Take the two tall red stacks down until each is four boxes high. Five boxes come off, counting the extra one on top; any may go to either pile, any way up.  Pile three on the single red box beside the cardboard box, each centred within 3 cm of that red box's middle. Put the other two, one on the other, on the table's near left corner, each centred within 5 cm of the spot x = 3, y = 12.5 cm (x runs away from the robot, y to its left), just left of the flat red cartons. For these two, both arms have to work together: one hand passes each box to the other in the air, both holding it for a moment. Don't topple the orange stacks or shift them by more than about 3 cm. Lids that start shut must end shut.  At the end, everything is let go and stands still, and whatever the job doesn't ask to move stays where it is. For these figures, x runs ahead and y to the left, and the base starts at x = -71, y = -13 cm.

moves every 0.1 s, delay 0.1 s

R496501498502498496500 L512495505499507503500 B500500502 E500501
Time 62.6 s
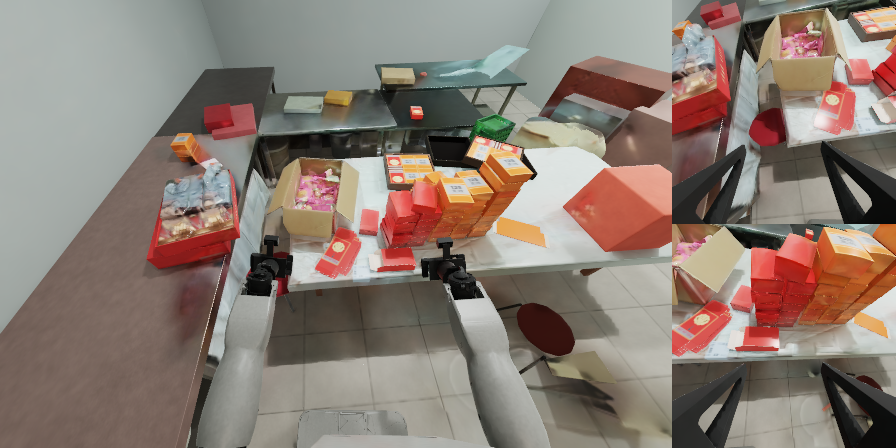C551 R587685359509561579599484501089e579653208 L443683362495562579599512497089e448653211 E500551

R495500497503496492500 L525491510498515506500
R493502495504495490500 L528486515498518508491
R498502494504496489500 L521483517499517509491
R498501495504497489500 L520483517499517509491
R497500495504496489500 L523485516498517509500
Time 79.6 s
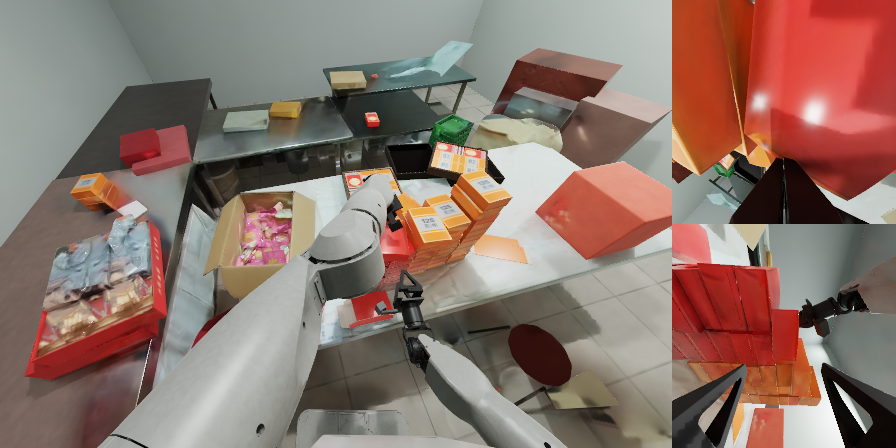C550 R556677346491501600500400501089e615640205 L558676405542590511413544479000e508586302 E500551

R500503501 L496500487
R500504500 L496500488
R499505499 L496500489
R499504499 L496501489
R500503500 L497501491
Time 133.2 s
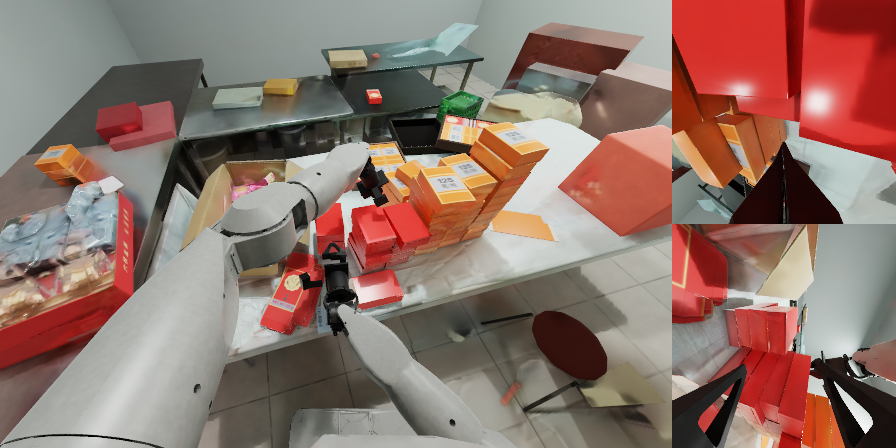C551 R496659348487528595497404528089e575652214 L539657407542590509412543479000e466585309 E500551

R526500470509498501500e518497455 L480500494
R512511472 L480502499
R513513479500496500500 L480503497
R527504489503496501500 L484502491
R538496493506497501500 L486502486
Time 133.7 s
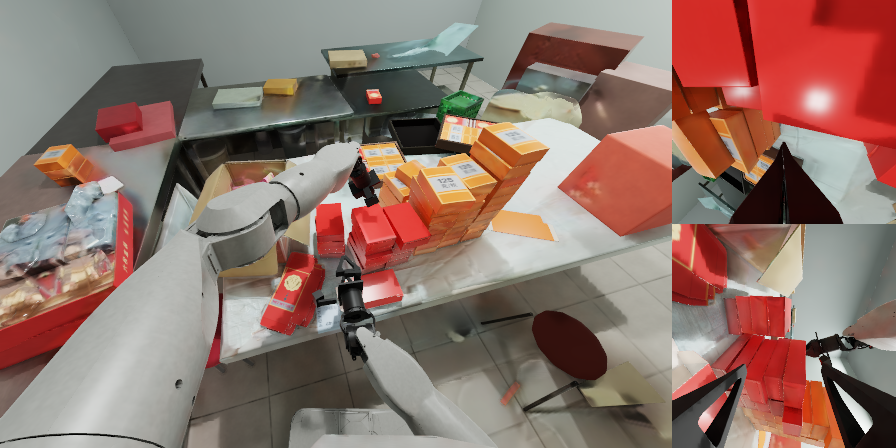C551 R506658339484515598499401515089e583651201 L532656406541591510412542480000e456585309 E500551

R527507493 L489503491e480496499
R522510494499496500500 L485503493e480495499
R524505497501495502500 L483502492
R534501500503495501500 L484496491
R527506500 L487499494
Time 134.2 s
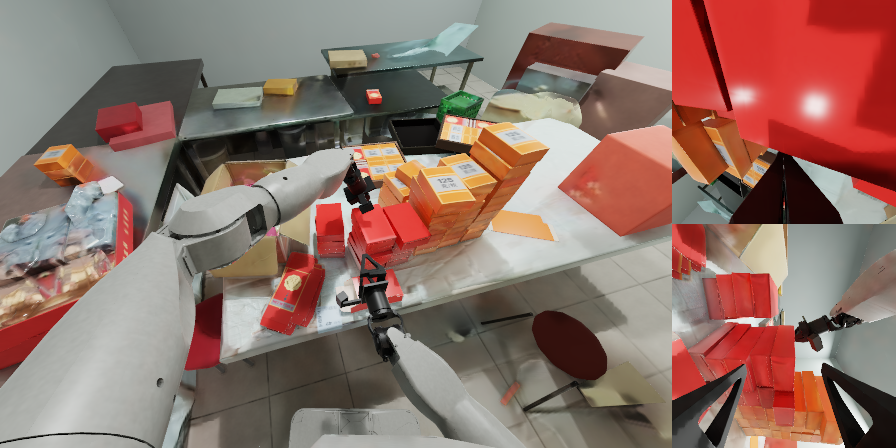C551 R521654339478505597501400505089e595649197 L527658400541591509412542480000e446585308 E500551

R524506499500497499500 L493500495
R523504498501496501500 L498500495
R526504498501496501500 L503499493
R527505500500497500500 L502500494
R514506499e516492500 L501500496
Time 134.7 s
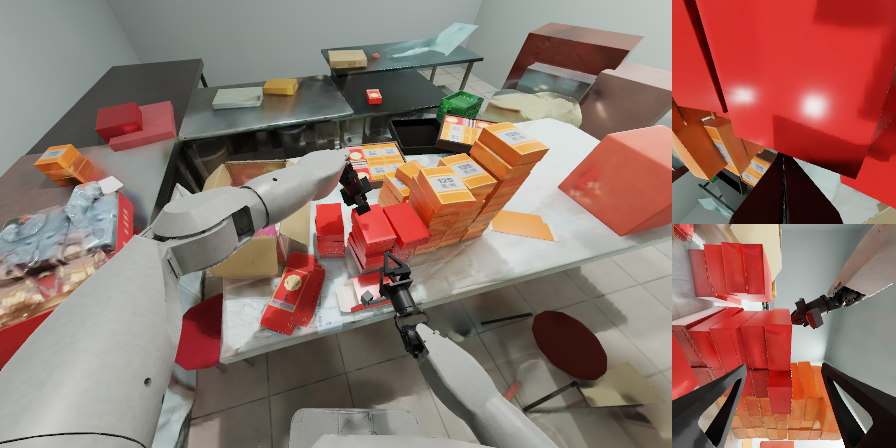C551 R536654341474500597501400500089e606645196 L525657398542590509412543480000e440584307 E500551

R502506497e508495500 L499500493
R497506496 L500500489
R498504498 L502500488
R499504498 L502501488
R499504498 L502502489
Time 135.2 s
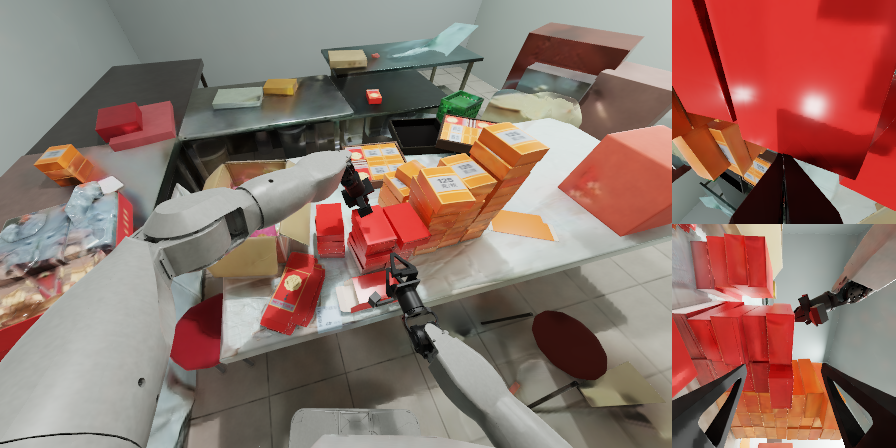C551 R539655340472500596500400500089e610643196 L526656395541590510412543480000e437584306 E500551

R499503499 L502502489
L502503489
L502503489
L502503489
L501504492
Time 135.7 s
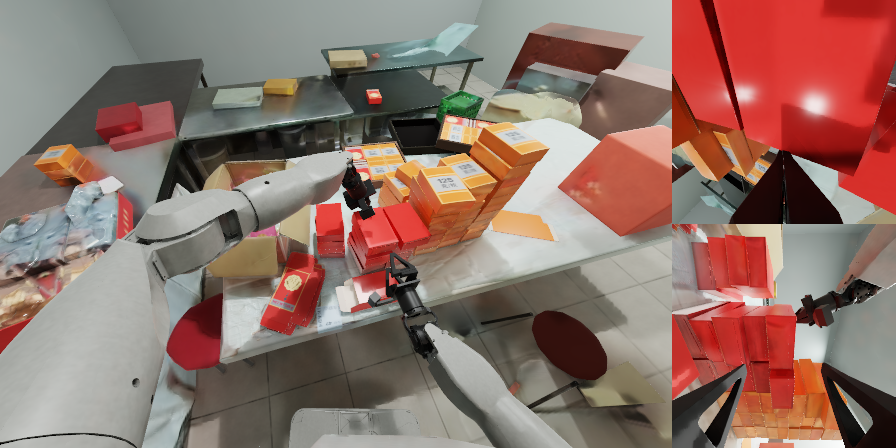C551 R539655340472500596500400500089e610644196 L527654392542590511412543480000e435584305 E500551

L500505494
L499505495
L500505495
L499505495
L499505495
L499505495
L500505496
L500504496
L500502497
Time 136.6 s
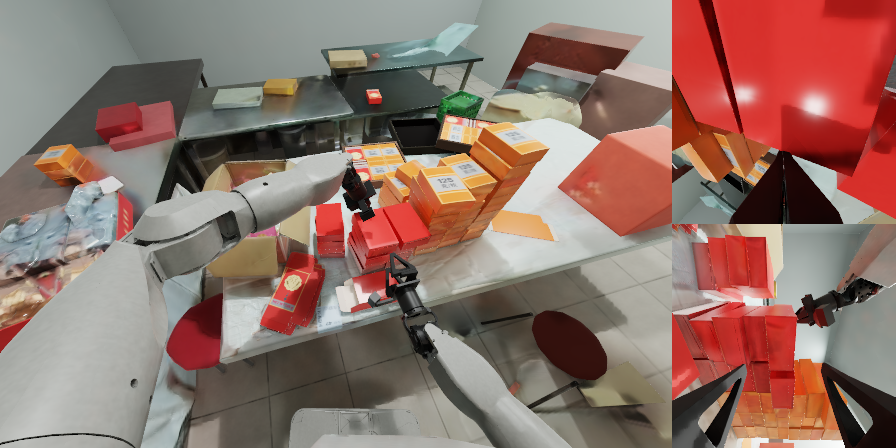C551 R538655340472500596500400501089e610644196 L527655391542590510412543479000e434585305 E500551

hold
hold
hold
hold
R495499514500500500485 L497493505
R490499528500500500485 L494488511
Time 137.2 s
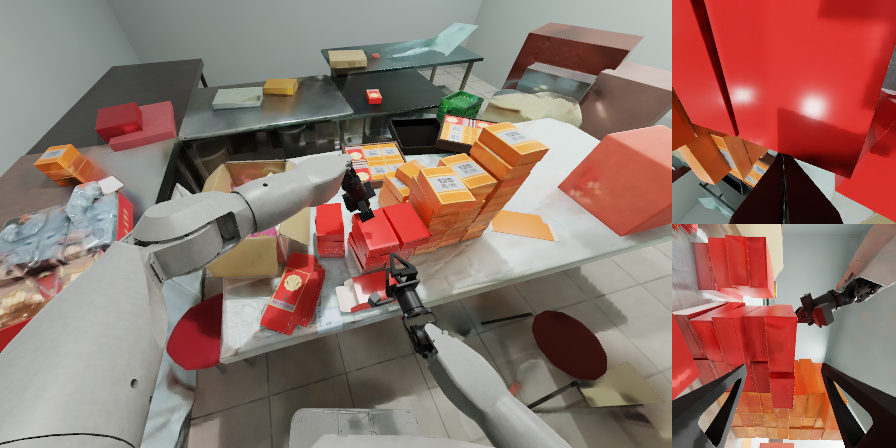C551 R538656340472501596500400501086e610644197 L527656390542590510412543479000e434585305 E500551

R488496533501500500492 L493484514501500499500
R491491532502500500495 L492470513502499496500
R493493528501500500495 L490457509503500494500
R496496519 L490461509503500495500
R497497508501500500460 L486460511503499496500
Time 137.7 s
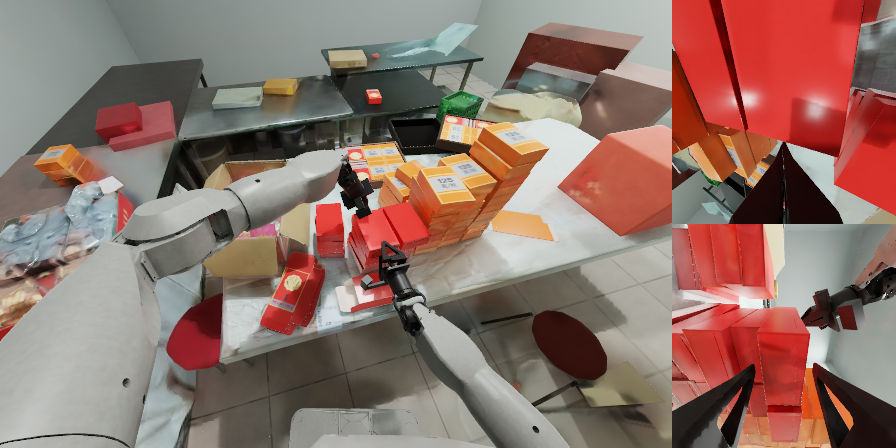C551 R534656354473501596500400501068e604647207 L525650390545589507413545481000e431583305 E500551

R498498501501500500460 L488457507503499495500
R499499499500500500472 L492465505503500495500
R500498500500500500485 L490464509503500496500
R500498500500500500485 L490463508503499496500
R500498500500500499485 L491463506503500495500
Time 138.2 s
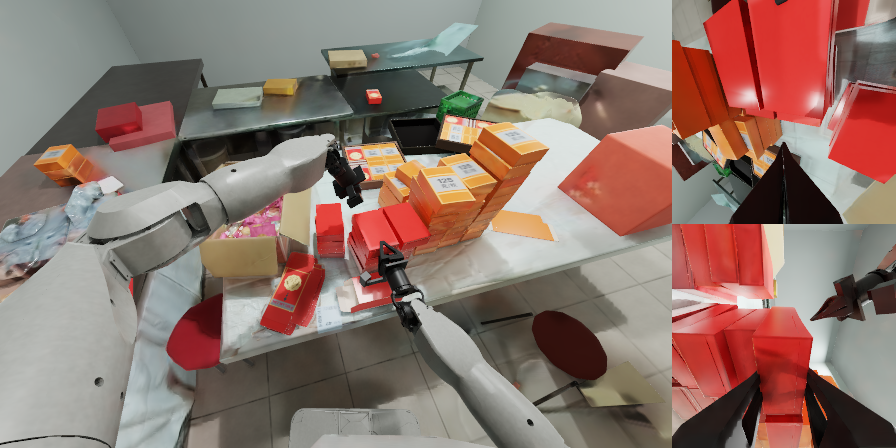C551 R534656355473501596500400501041e603647209 L520638390550586507415550483000e423579303 E500551

R500498500 L493471508503499496500
R499483499 L491467507502499496500
R497468499 L489457505502500495500
R498472499 L491463506503500496500
R501484500503500500490 L494474511504498498500
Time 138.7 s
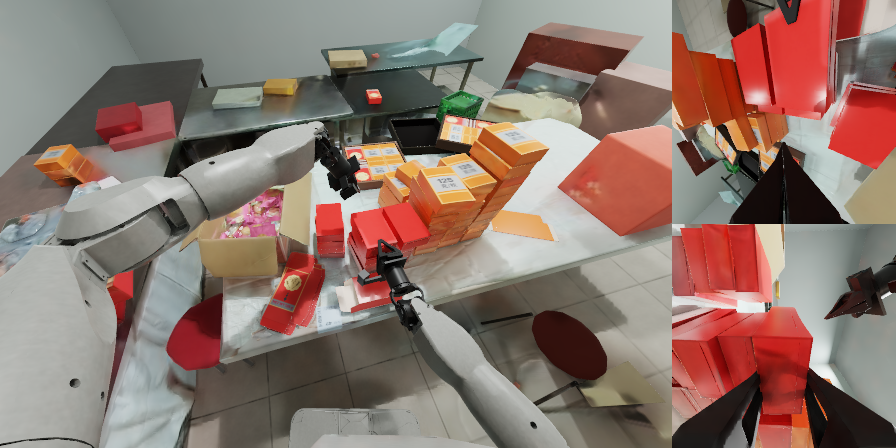C551 R531651354472504596501400504041e603647209 L517627388555583507418556485000e417575302 E500551

R503494502 L498486508502498499500
R503495502 L501490505
R502494501 L501490506
R502493502 L501489506
R502494501 L501491505
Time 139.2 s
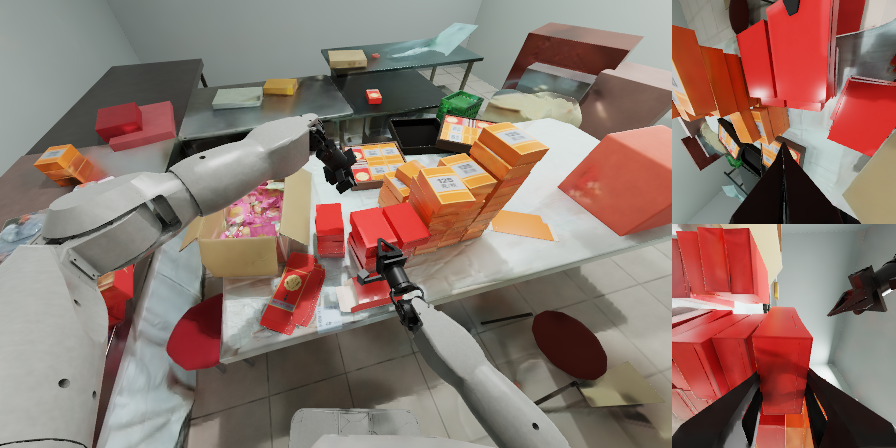C551 R531650354472503596500400503041e603647209 L515624390556583509419556485000e415574301 E500551

R502495501 L501493503
R501496501 L500495502
R500497501 L500496502
R500498501 L500497501
L500497501
